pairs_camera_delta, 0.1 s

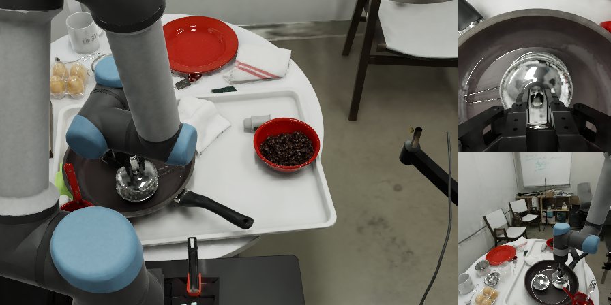R -212 32 1244, -1 63 77, -92 30 -25, 15. Camera 1084, 0 -63 -77

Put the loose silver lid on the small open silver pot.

position x=-1 y=+2 z=-1 rotation rx=+0.1 ry=+0.0 rz=+0.1 grip=-15
